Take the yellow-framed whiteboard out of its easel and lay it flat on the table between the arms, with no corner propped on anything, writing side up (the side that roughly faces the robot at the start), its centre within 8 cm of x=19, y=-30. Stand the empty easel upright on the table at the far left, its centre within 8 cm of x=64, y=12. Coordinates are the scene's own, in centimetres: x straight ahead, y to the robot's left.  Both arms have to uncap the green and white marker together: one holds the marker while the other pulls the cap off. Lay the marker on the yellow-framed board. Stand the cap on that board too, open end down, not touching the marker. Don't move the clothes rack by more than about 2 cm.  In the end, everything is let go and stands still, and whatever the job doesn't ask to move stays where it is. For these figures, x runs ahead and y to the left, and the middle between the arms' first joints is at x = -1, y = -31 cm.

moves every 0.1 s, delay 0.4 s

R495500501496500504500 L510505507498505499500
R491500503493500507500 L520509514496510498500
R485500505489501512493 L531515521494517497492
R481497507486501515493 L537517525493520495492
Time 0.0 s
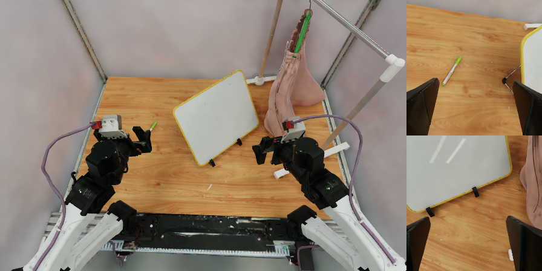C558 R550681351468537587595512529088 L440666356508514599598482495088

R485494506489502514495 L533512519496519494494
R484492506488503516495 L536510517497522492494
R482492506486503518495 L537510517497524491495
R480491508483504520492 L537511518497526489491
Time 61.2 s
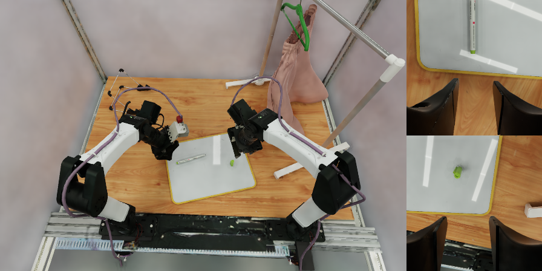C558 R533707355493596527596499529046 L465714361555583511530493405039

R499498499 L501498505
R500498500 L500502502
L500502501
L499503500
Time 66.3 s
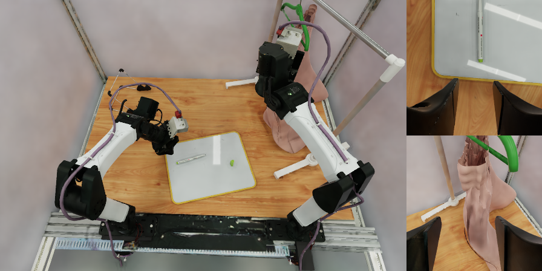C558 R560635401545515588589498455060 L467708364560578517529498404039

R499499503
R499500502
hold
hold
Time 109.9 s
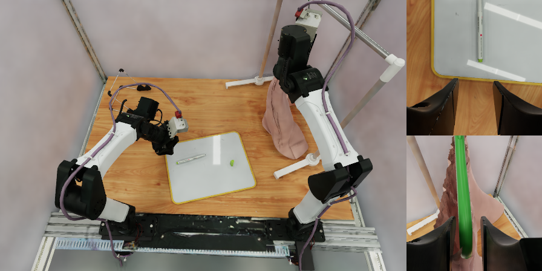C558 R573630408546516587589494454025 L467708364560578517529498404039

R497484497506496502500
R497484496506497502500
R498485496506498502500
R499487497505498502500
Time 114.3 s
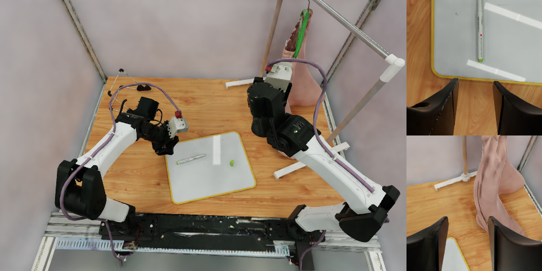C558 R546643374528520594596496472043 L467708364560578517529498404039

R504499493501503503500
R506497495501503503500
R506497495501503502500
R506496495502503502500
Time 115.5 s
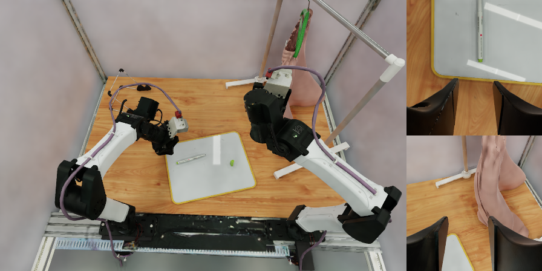C558 R546643371529520593595499470043 L467708364560578517529498404039

R499503501
R499503501
R499503501
R499502501
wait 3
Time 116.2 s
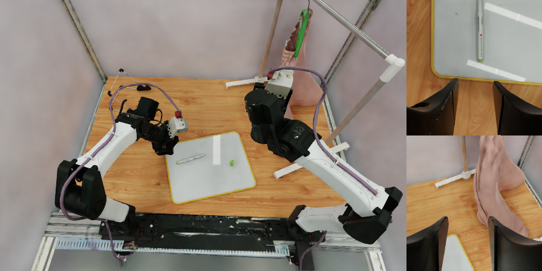C558 R546644371530520593595499470043 L467708364560578517529498404039

hold
hold
hold
hold
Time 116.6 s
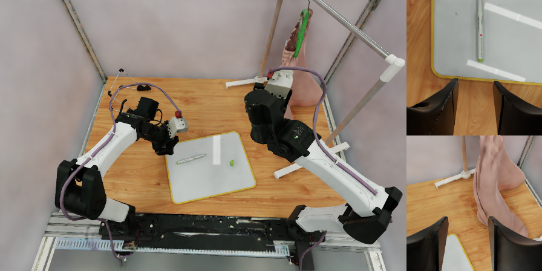C558 R546644371530520593595499470043 L467708364560578517529498404039

hold
hold
hold
hold
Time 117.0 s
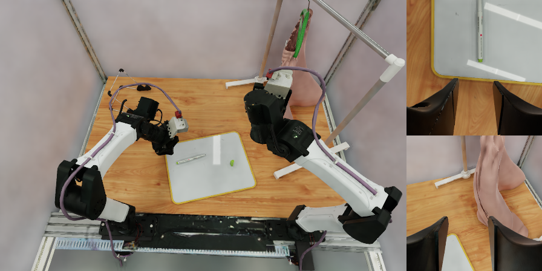C558 R546644371530520593595498470043 L467708364560578517529498404039

hold
hold
hold
hold
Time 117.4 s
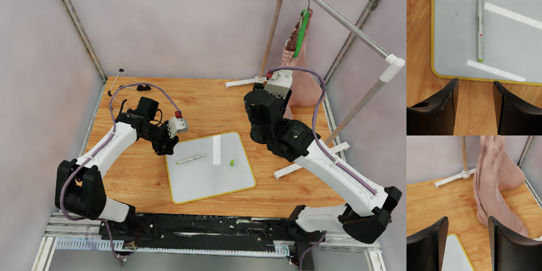C558 R546644371530520593595498470043 L467708364560578517529498404039

done
